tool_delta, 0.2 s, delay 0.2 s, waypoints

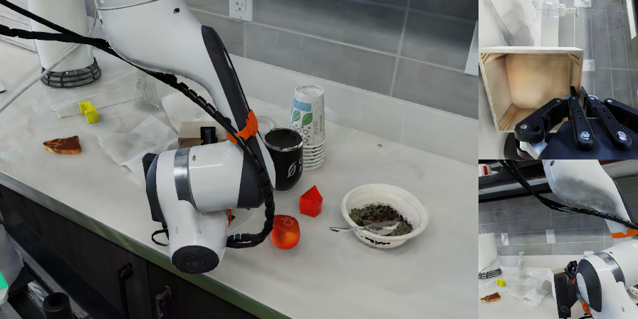R -48 552 910, 2 0 100, -3 -100 0, 6. Camera 687, 0 55 83, 100 -1 0

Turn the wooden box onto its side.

R502494499500502503494
